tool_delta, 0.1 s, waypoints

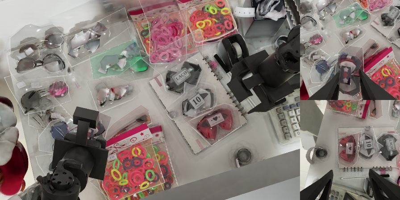R 196 854 242, -40 89 -24, -51 0 86, 66. L -121 862 155, 12 78 61, 97 2 -22, 34. Camera 982, 0 96 26, 100 0 0

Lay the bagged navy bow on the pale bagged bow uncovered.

R500500500500501500501 L569507562509502486493
